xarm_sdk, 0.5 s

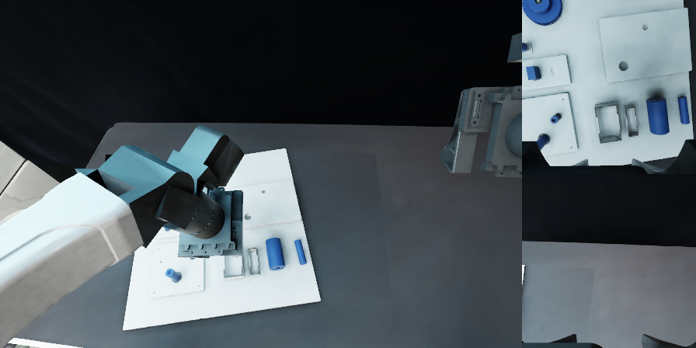R 342 -253 233, 74 -1 -67, -1 -100 1, 73. L 222 128 118, 25 -2 -97, 6 -100 4, 49. Camera 90 9 561, 56 12 -82, 7 -99 -9
right.set_servo_cartesian([341.5, -253.5, 233.0, 179.6, -47.8, -0.2])
right.set_gripper_position(840)
left.set_servo_cartesian([221.6, 128.3, 117.8, 177.8, -14.1, 4.1])
left.set_gripper_position(560)

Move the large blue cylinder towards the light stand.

right.set_servo_cartesian([341.5, -253.4, 232.8, 179.6, -47.6, -0.3])
right.set_gripper_position(841)
left.set_servo_cartesian([238.4, 74.8, 116.8, 180.0, -10.6, 11.4])
left.set_gripper_position(559)
